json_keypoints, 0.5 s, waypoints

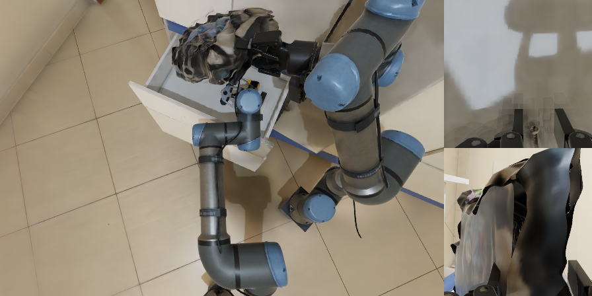R 515 -314 791, 87 42 -25, 19 18 97, 52. L 535 -399 371, 27 -34 -90, 31 -85 42, 25. Camera 293 -14 1269, 18 -19 -97, -71 -70 0
{"right": {"points": [410.8, -364.8, 820.9, 508.8, -320.9, 756.2, 522.1, -307.5, 826.0]}, "left": {"points": [502.4, -358.8, 479.2, 542.3, -418.6, 380.5, 528.2, -380.1, 361.8]}}

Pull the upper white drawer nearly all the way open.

{"right": {"points": [410.8, -364.9, 821.0, 512.2, -317.4, 774.8, 518.6, -311.1, 807.6]}, "left": {"points": [498.4, -348.9, 501.2, 538.7, -409.2, 403.0, 525.0, -371.4, 384.3]}}
